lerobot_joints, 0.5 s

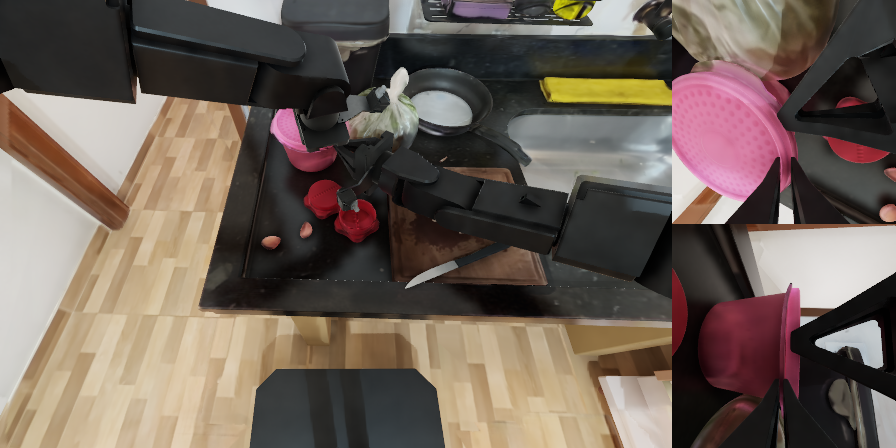R joints -47 28 84 -83 35 -14 9, 613 21 81, 64 76 -9, 6 6 100, 3. L joints 86 -20 -111 90 68 6 -68, 604 59 99, 32 8 -94, -90 -27 -33, 8. Torso joints 14. Base. Camera 217 26 479, 50 1 -86, 0 -100 -1
{"right_j1.pos": -46.9, "right_j2.pos": 27.8, "right_j3.pos": 83.9, "right_j4.pos": -82.7, "right_j5.pos": 35.4, "right_j6.pos": -13.5, "right_j7.pos": 8.8, "right_grip.pos": 3, "left_j1.pos": 86.2, "left_j2.pos": -19.8, "left_j3.pos": -111.1, "left_j4.pos": 90.2, "left_j5.pos": 67.7, "left_j6.pos": 5.9, "left_j7.pos": -67.6, "left_grip.pos": 8, "t1.pos": 14.2, "forward.pos": 0.0, "left.pos": 0.0, "turn_left.pos": 0.0}

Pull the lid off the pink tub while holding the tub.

{"right_j1.pos": -46.3, "right_j2.pos": 27.4, "right_j3.pos": 84.1, "right_j4.pos": -81.3, "right_j5.pos": 36.0, "right_j6.pos": -14.5, "right_j7.pos": 8.2, "right_grip.pos": 0, "left_j1.pos": 87.8, "left_j2.pos": -20.3, "left_j3.pos": -110.2, "left_j4.pos": 91.0, "left_j5.pos": 69.3, "left_j6.pos": 4.5, "left_j7.pos": -68.9, "left_grip.pos": 0, "t1.pos": 14.2, "forward.pos": 0.0, "left.pos": 0.0, "turn_left.pos": 0.0}
